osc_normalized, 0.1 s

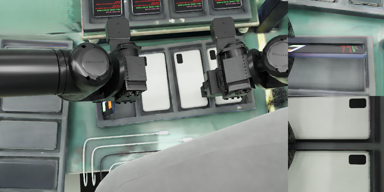R 316 -148 29, 2 0 -100, 5 -100 0, 11. L 314 124 69, 0 25 -97, 3 -97 -25, 29. Camera 150 46 929, 19 -1 -98, -8 -100 0

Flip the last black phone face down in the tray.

[0.000, 0.000, 0.000, 0.000, 0.000, 0.000, 1.00, 0.015, 0.014, 0.001, 0.002, -0.007, -0.009, 0.51]
